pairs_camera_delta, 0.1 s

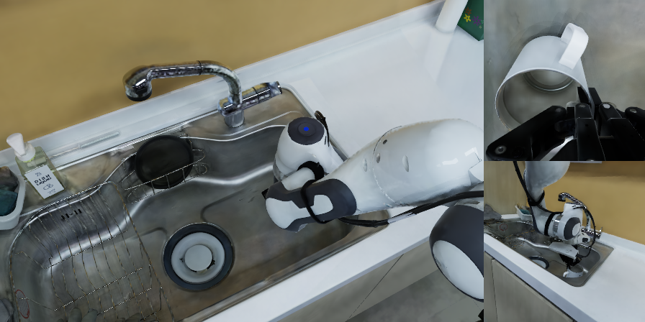R 108 96 1062, -3 45 89, -88 41 -24, 6. Camera 815, 0 -58 -82

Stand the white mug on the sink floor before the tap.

position x=-2 y=-7 z=-13 rotation rx=-0.1 ry=+0.6 rz=+0.8 grip=-6
